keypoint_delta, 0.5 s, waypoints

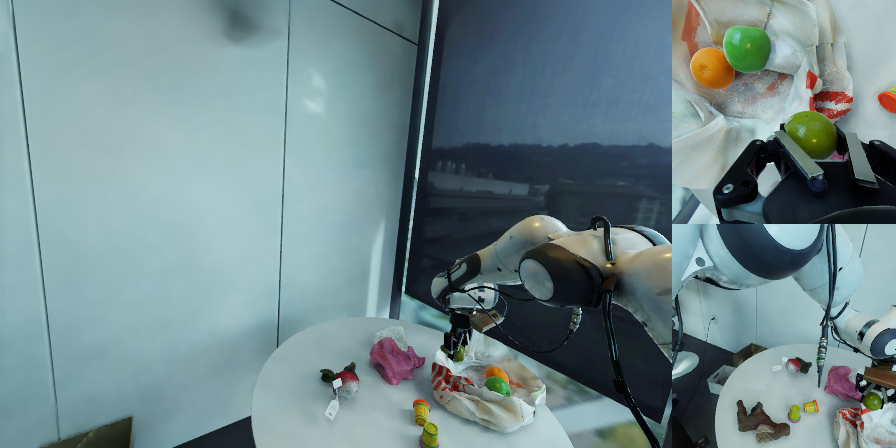R 467 560 872, 3 100 2, -83 3 -56, 60. Camera 702, 1 15 99, 100 -8 0

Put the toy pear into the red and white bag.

R573505533461503474527498517
